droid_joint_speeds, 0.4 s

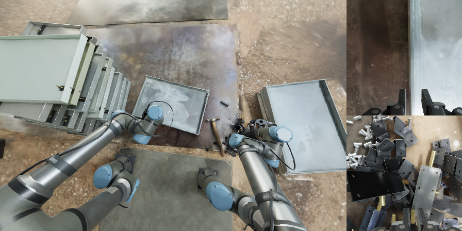R joints -104 -96 -134 -37 84 -12, 360 -589 46, 4 -14 -99, -5 -99 13, 13. L joints -111 -97 -122 -55 98 -101, 372 89 94, -1 18 -98, 98 -17 -4, 23. Camera 281 -87 836, 20 9 -98, 12 -99 -6

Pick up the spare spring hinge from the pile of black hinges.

[0.00, -0.02, -0.01, 0.04, 0.00, 0.00, 0.86, 0.00, 0.00, 0.00, 0.00, 0.00, 0.00, 0.73]
